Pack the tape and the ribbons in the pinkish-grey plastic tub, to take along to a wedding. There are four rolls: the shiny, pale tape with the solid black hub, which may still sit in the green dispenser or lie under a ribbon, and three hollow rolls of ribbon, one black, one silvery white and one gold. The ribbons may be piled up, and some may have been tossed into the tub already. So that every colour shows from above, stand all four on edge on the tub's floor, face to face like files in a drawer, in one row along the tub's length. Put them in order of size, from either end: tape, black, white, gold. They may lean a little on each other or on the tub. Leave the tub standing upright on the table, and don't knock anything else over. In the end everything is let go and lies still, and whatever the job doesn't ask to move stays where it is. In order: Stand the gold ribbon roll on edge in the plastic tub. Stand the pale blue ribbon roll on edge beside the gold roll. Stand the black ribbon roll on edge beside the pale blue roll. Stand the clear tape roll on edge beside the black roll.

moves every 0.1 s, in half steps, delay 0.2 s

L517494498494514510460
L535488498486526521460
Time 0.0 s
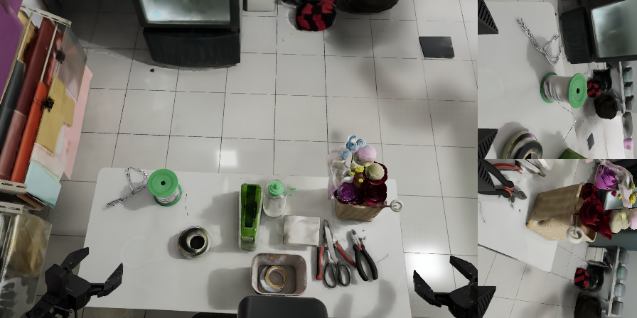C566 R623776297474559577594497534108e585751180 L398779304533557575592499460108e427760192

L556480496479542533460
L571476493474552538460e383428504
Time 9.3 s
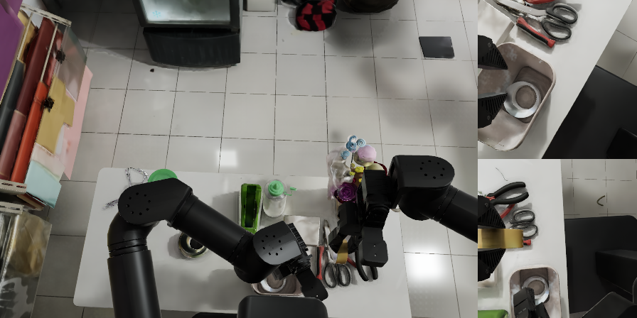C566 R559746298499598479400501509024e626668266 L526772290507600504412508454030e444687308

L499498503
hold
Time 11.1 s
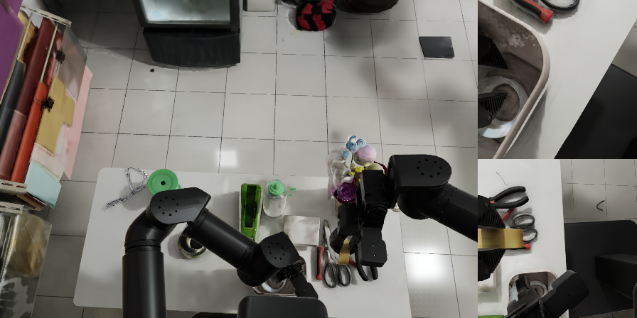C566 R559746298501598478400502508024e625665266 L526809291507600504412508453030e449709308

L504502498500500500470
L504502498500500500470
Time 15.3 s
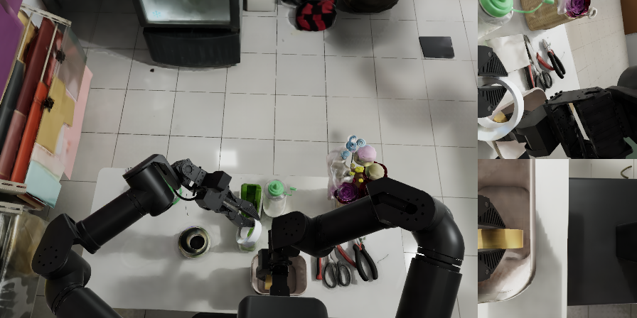C566 R515800288499599488400500502030e583678300 L504760320574560469458504409012e396718283

R498412514e541466479
R496394513
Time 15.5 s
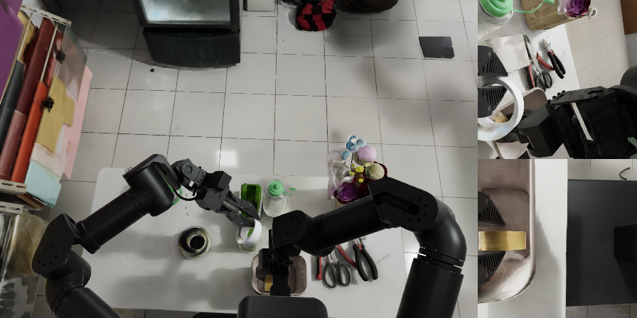C566 R515795289500599488400501502031e585676299 L504760320574560469458504409012e396718283

R496430513
R497474511
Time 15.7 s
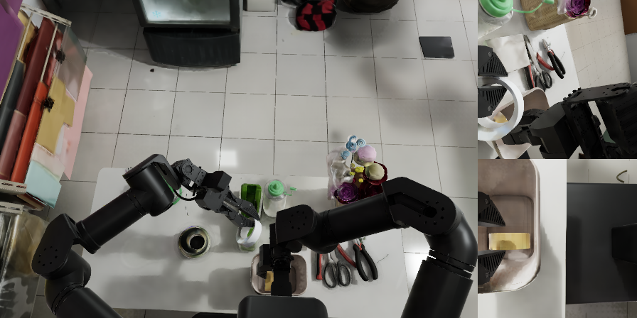C566 R515785289500599487400500502031e589673297 L504760320574560469458504409012e396718283

hold
hold
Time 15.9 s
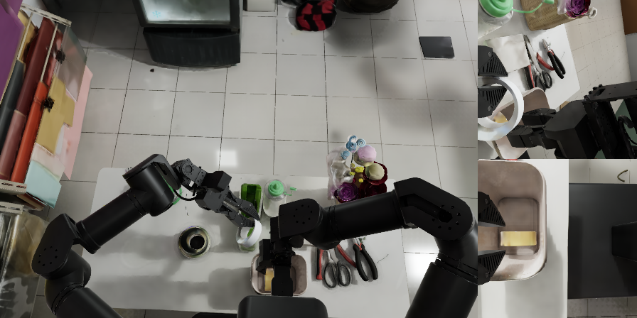C566 R515782291499599489400499502031e590670296 L504760320574560469458504409012e396718283

hold
R496472500
R492444502
R482412509505504504500
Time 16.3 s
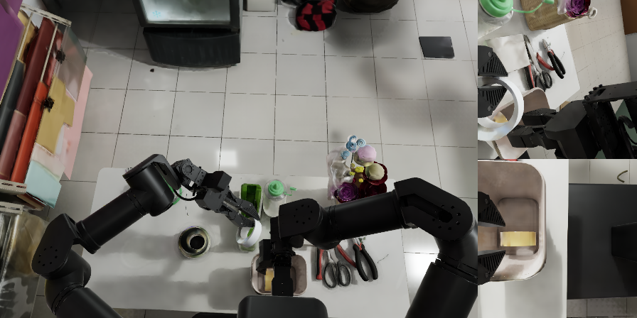C566 R515781290500599488400500502031e590669295 L504760320574560469458504409012e396718283

R480396513506508508500
R480414519516528519500
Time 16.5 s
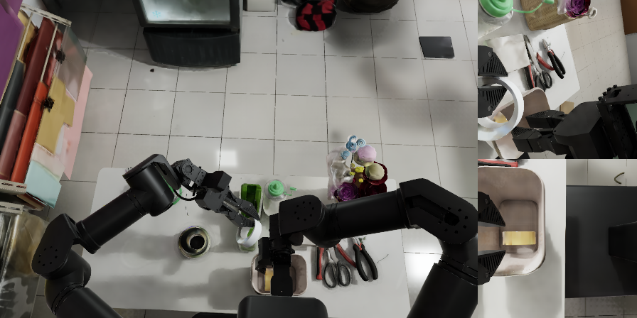C566 R513772290499599488400499503031e592666293 L504760320574560469458504409012e396718283

R485440523525546528500
R493454522529546535516
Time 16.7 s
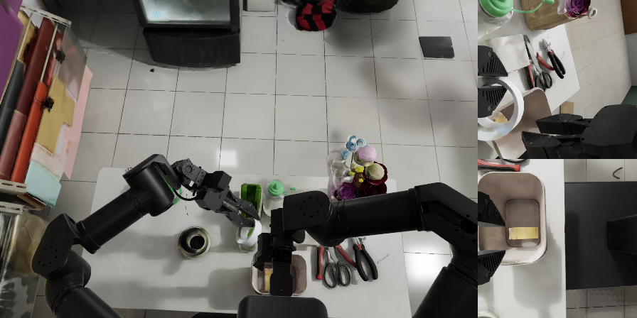C566 R511763293492599493401493513031e597662288 L504760320574560469458504409012e396718283

R492454529529542539516e576506450
R492456542526532543512e580528455
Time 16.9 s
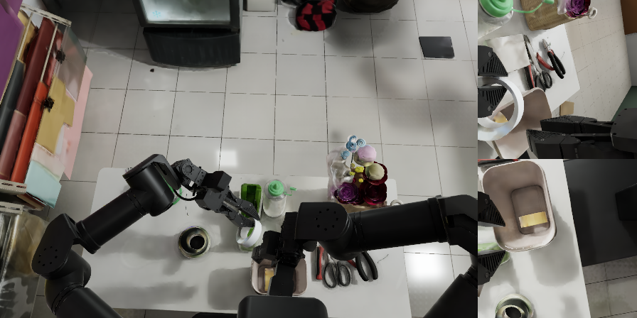C566 R509758296479598506407478528033e604660283 L504760320574560469458504409012e396718283

R490460550524524544505
R495470547520516535500
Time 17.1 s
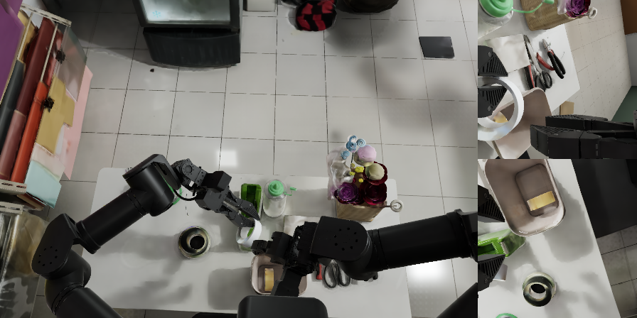C566 R508754300466592519415461536045e612662278 L504760320574560469458504409012e396718283

R498480535515510526500
R500494518507506514500
